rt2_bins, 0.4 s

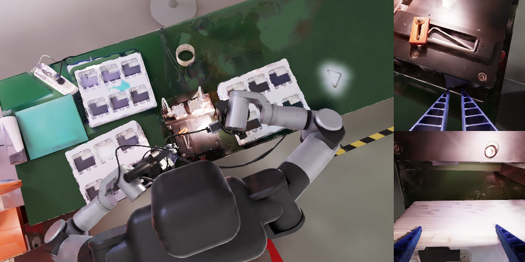R 270 -269 100, -1 -3 -100, 100 4 -1, 103. L 235 5 75, 22 -66 -72, -95 -32 0, 19. Camera 132 -55 1176, 14 -5 -99, -34 -94 0

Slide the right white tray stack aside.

0 128 115 129 128 128 128 1 128 128 128 128 128 128 210
